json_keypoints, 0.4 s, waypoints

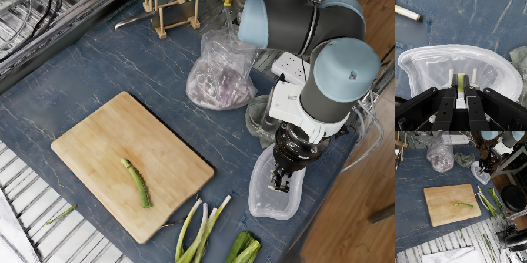R 435 309 40, 0 0 -100, -93 -38 0, 11. Camera 793 317 754, -41 -27 -87, -60 80 4
{"arm": {"points": [434.7, 309.2, 160.4, 449.5, 314.7, 40.4, 421.0, 303.0, 40.3]}}

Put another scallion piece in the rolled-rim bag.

{"arm": {"points": [434.7, 309.0, 160.1, 458.7, 318.4, 40.2, 411.8, 299.1, 40.0]}}
